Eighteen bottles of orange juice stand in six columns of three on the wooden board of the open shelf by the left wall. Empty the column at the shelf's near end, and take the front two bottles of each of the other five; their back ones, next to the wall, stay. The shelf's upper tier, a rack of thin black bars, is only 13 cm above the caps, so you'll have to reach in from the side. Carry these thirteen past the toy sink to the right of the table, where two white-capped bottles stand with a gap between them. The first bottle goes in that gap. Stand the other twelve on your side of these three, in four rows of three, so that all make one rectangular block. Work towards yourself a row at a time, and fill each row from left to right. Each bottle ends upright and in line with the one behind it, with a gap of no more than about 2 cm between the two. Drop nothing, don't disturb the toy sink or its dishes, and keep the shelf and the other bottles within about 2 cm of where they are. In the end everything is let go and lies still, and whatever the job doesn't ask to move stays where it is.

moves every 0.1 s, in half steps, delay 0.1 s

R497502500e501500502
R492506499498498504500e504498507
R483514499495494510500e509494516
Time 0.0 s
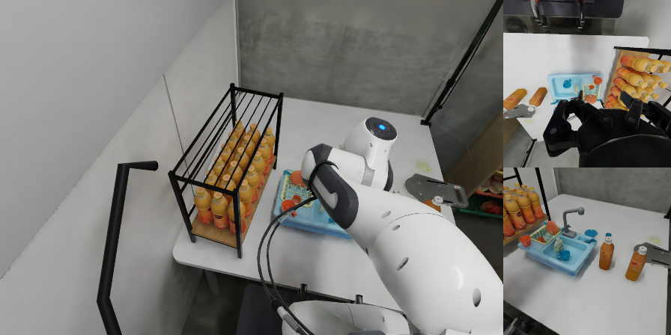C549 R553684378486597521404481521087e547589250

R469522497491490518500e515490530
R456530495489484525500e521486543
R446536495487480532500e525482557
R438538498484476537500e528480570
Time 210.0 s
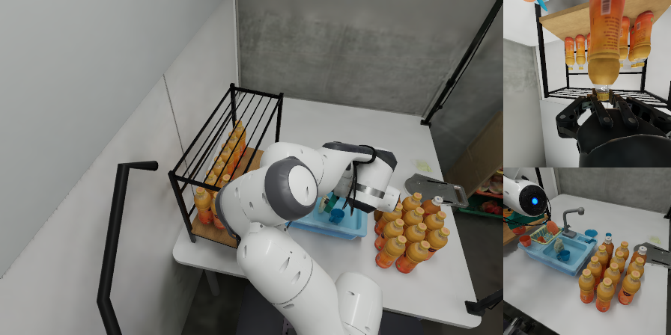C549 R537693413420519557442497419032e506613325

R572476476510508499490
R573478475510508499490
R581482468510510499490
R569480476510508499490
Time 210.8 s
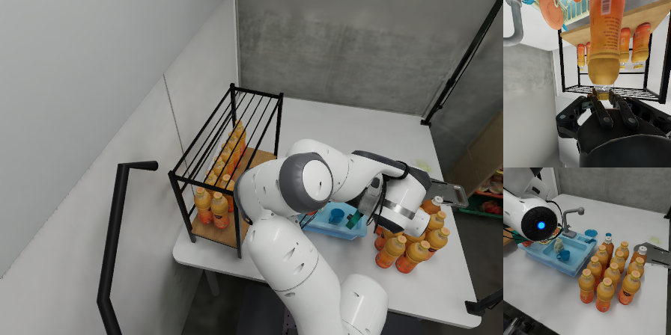C549 R557694402428519567431497427032e514612331

R572492471509512498490
R574496466507512496490
R580502461507514496490
R568498469507512496490
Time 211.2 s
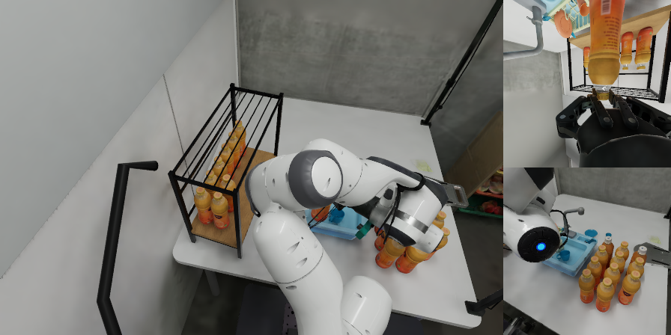C549 R567696396434518573426497433032e520612334

R569502468509514495490
R571510463508514494490
R576518457506516495490
R563514466506512495490
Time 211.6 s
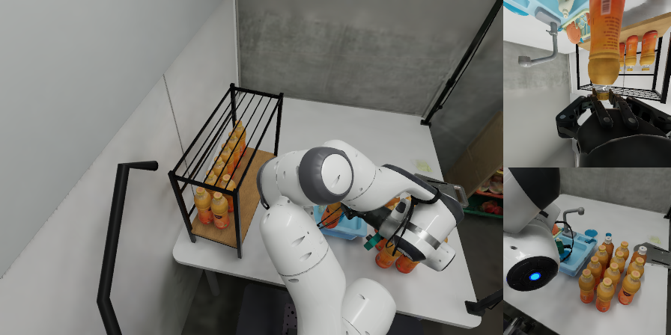C549 R576699390441518579420497441032e525613337

R566516463506514495490e536540546
R567520459506516495490e537544547
R575526452505520493490
R566522463505518493490
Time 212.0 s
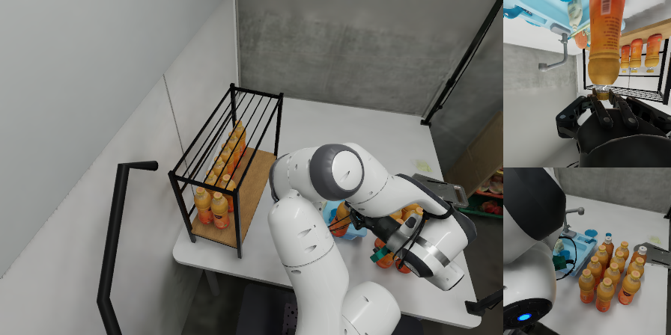C549 R584703383448517584415497448032e532615341

R570522462505520493490
R573524459505520493490e546558548
R578528453505522493490e554566551
R569522460505518493490
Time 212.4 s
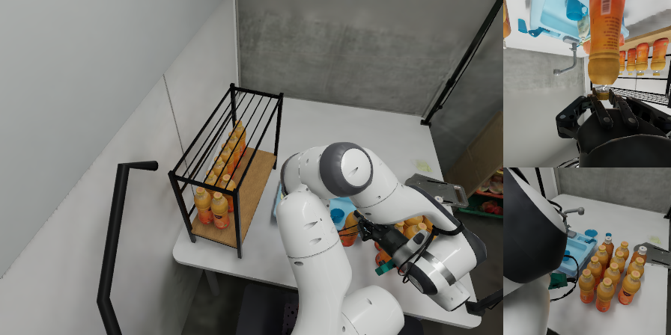C549 R593708375459517590409497459032e539619345

R572526455504518492490
R574526451504520492490
R580528446505522493490e568582547
R569522455505518493490e553582544
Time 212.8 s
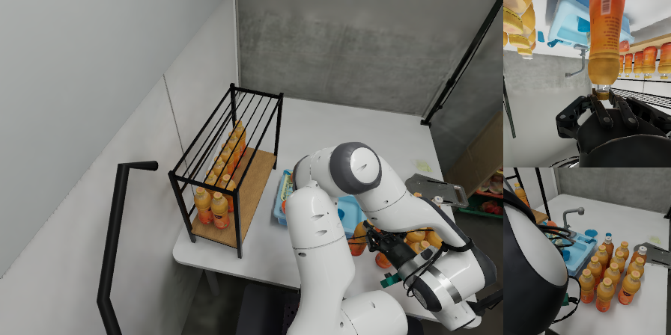C549 R600712369467518593406497467032e546624349

R572524449505518493490
R574528445502516493490
R582528439502518493490e577598535
R571520451502514493490e561594532
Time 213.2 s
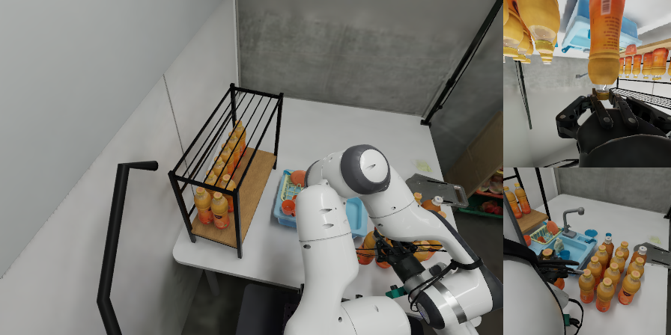C549 R609716360478517596402498479032e555632353

R578522450502512493490
R580526448500510494490
R588526444500510494490e583604514
R576520454502508496490e568598513
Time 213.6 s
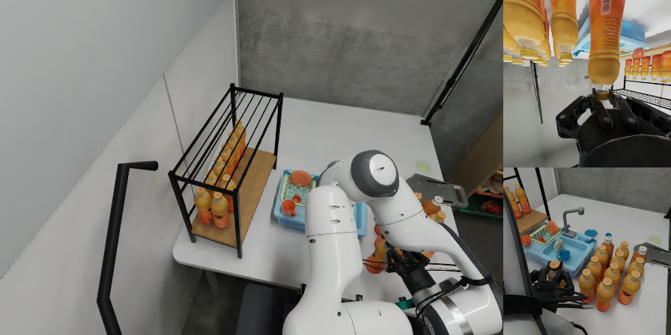C549 R618718353486517598401500486032e564641355

R581520453500508497490
R585524455499506498490
R593524453500506500490e577592492
R580518461e564584493
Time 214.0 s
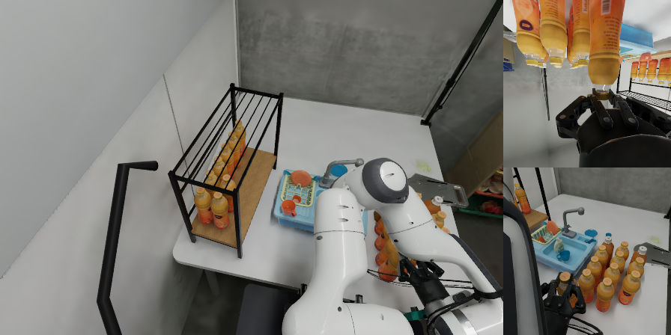C549 R627721348490517598401501490032e572648355

R584520463501504502490
R585524465500504503490
R597526466
R580520471
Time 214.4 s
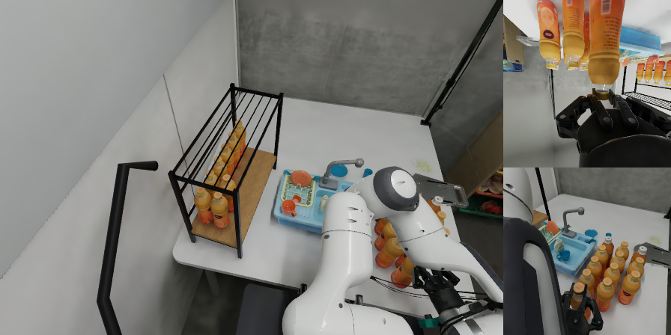C549 R638723344493518598400501493032e581654353

R589522475501504502490
R594524478
R602530482500504503490
R585528483
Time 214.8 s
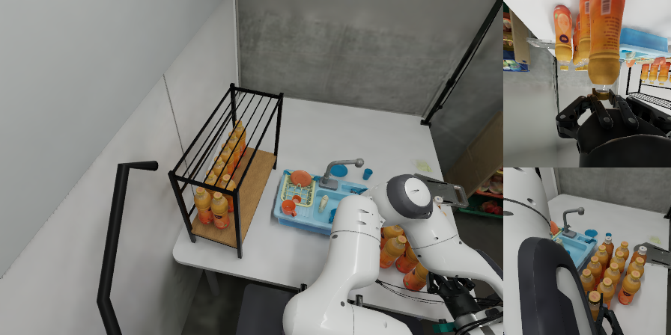C549 R651725342495517598400502495032e589657349

R587530492501504504490
R592534498501504504490
R600538504501504504490
R596542524501504504490
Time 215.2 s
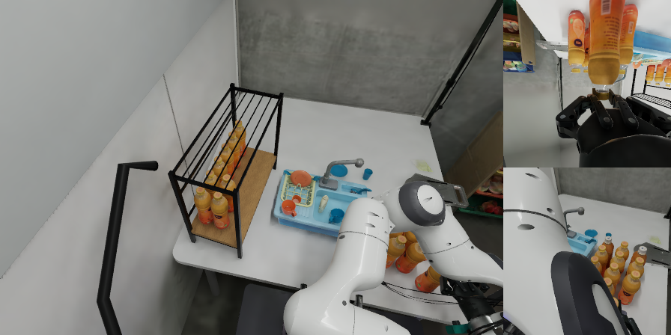C549 R661727342497517598400502497032e594658346

R589546540
R562540534e524510482
R539540543501502504490e510504494
R526536546501504504490
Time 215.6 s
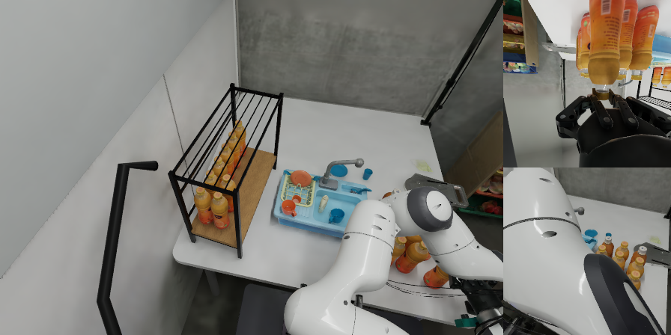C549 R671733349497518598400503496032e596658344

R520532549504506505490
R516526544504506505490
R511524538504506505490
R509524529502506506490
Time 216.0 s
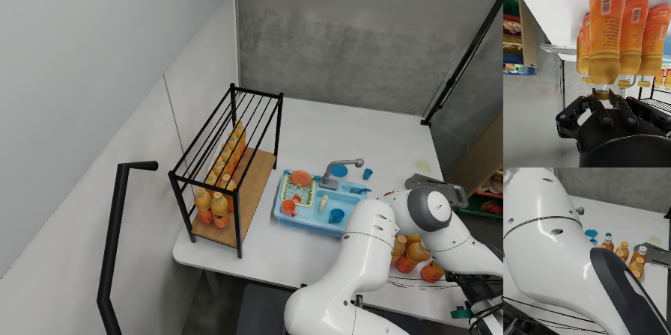C549 R671736356497518598400503496032e595658345

R508524522502508506490
R507524515501508504490
R508522512501508504490
R508522509501506504490
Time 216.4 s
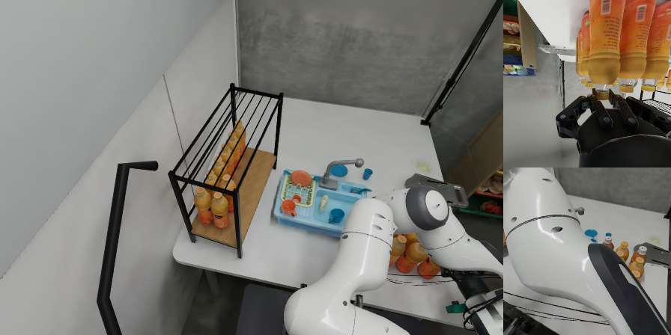C549 R671739359497518598400502497032e594658346

R508524506503506503490
R508526504503506503490
R508524501503506503490
R509520498503506503490
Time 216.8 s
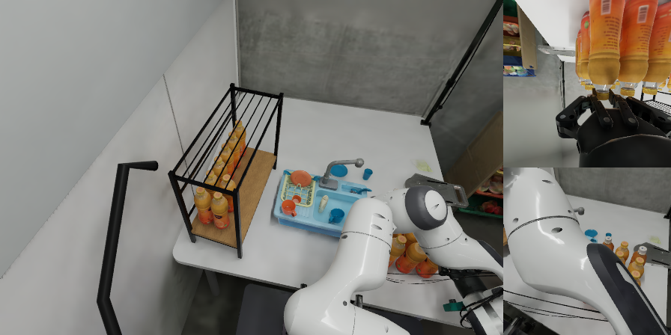C549 R671740360498517598400502497032e594659346

R509516495503506503490
R510516494
R510516494
R510516494
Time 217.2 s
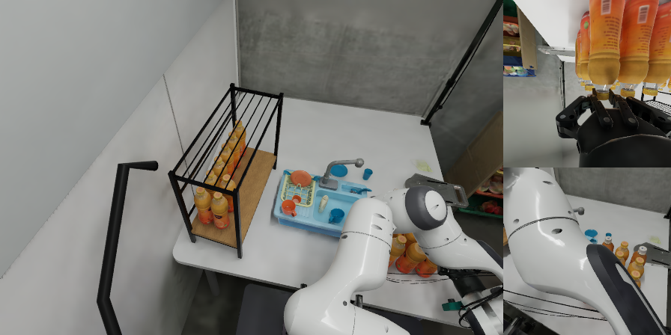C549 R671740361498517599400502498032e594659346

R509516492
R506516492
R503516495
R502516496
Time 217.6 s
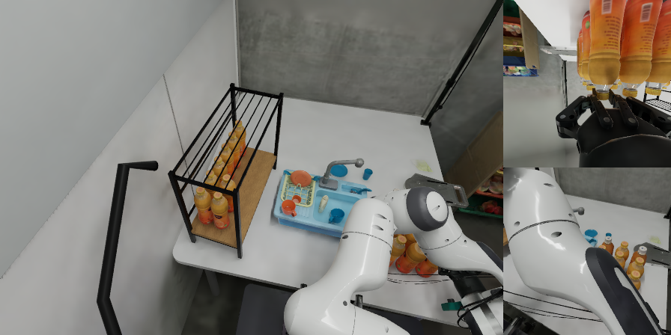C549 R672740360500515599400500500032e594659346

R499516496
R499516496
R497516497
R497516497
R497516497494498500519
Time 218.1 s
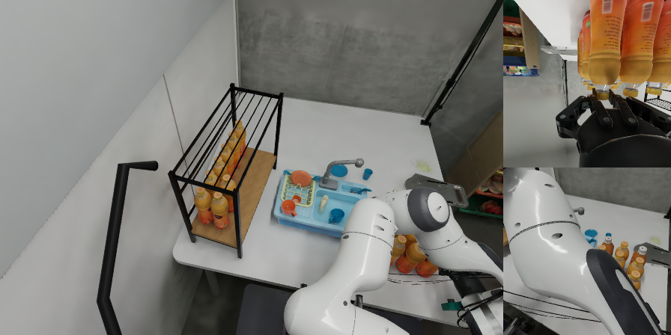C549 R672740360500515599400500500032e595659345

R497516497494498500519
R497516497494498500519
R496514495496498498513
R495512497497498500505
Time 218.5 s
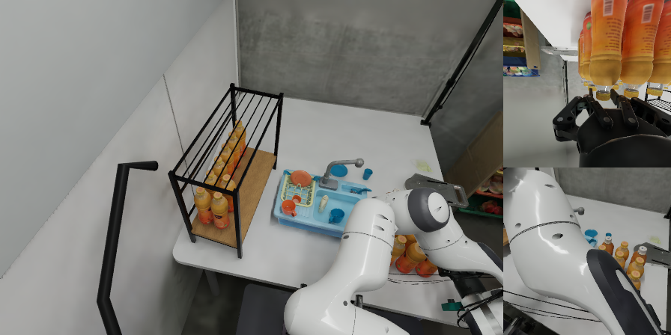C549 R673741360501516599400500501051e595659345

R493508498
R494506500
R496502501
R496500501
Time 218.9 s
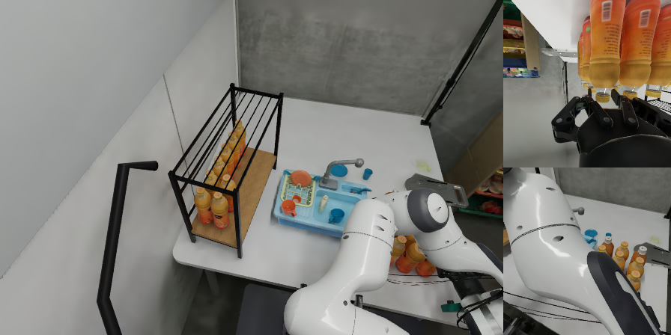C549 R673742360500516599400500500051e595660345

R496498501
R496498501
R496498501
R495480475497496500500
R494462450496492501500
